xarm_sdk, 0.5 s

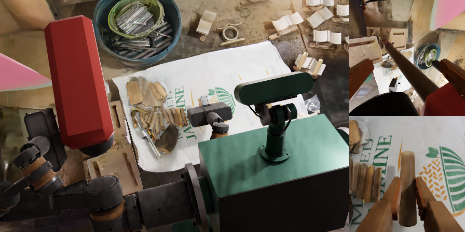R 387 43 92, 58 -1 -81, -1 -100 0, 13. L 258 499 496, 48 -5 -88, 88 4 48, 72. Camera -146 279 1524, 34 -8 -94, -23 -97 0
right.set_servo_cartesian([386.8, 42.6, 91.7, -179.9, -35.5, -0.6])
right.set_gripper_position(151)
left.set_servo_cartesian([257.7, 499.4, 495.6, 151.5, 3.9, 90.8])
left.set_gripper_position(849)

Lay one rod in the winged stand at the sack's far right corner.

right.set_servo_cartesian([407.4, 11.8, 89.6, -181.6, -34.8, 2.1])
right.set_gripper_position(105)
left.set_servo_cartesian([257.6, 499.5, 495.4, 151.5, 3.8, 90.8])
